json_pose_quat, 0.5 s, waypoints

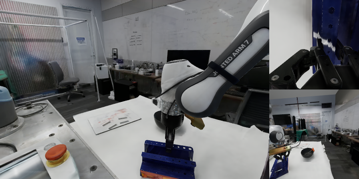R 562 140 73, 0 1 -100, -55 83 0, 26. Camera 319 519 472, 72 -61 -32, -65 -76 -2
{"arm": {"position": [0.562, 0.140, 0.073], "rotation": [0.002, -0.288, 0.958, 0.003], "gripper": 0.026}}

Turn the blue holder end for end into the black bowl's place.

{"arm": {"position": [0.562, 0.140, 0.108], "rotation": [0.000, -0.285, 0.958, 0.000], "gripper": 0.000}}
